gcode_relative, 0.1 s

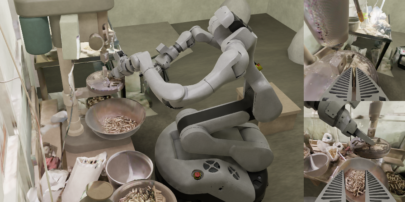R 387 -206 380, 79 37 -50, 42 -91 0, 59. L 575 -214 401, 43 -68 -60, -85 -53 0, 8. Camera 532 1568 1433, -9 -82 -56, -99 11 0

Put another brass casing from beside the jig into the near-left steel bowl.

T1 G91 G1 X0.0 Y0.0 Z0.0 A0.0 B0.0 C0.0 S59.5
T2 G91 G1 X-1.4 Y3.0 Z6.3 A0.0 B0.0 C0.0 S3.8
